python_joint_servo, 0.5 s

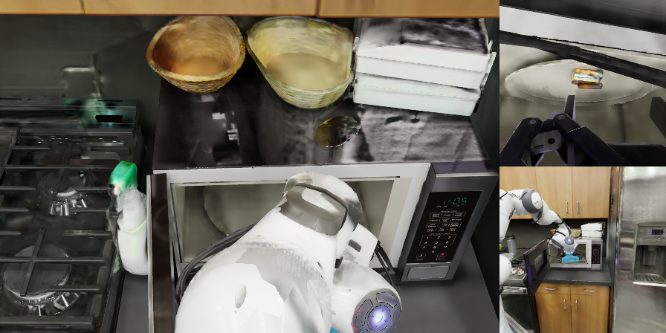R joints 18 33 -4 -105 106 155 -125, 722 205 149, 57 53 -62, -68 74 1, 76. Camera 153 5 953, 63 31 -71, 44 -90 1
arm.servo_j([0.311, 0.580, -0.078, -1.833, 1.857, 2.706, -2.176])
arm.gripper.move(0.076)

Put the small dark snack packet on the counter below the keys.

arm.servo_j([0.359, 0.809, -0.072, -1.536, 1.956, 2.821, -2.141])
